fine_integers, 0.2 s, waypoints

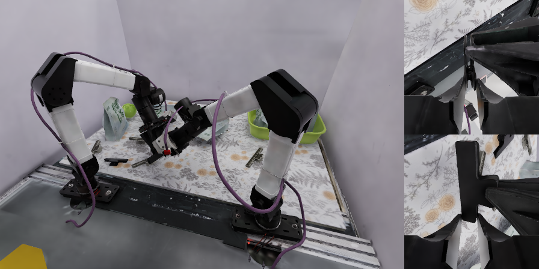R 167 62 107, -14 73 -67, 37 67 65, 21. L 149 98 129, -32 -50 -81, -19 -80 57, 16. Camera -365 -186 576, 80 17 -57, 20 -98 -1
16701,6216,10744,-4186,-26084,-11071,2056,14892,9753,12944,25143,-3761,-3346,1578

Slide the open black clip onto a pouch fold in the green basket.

16714,6188,10744,-4171,-26069,-11083,3558,14900,9760,12944,25143,-3761,-3346,0
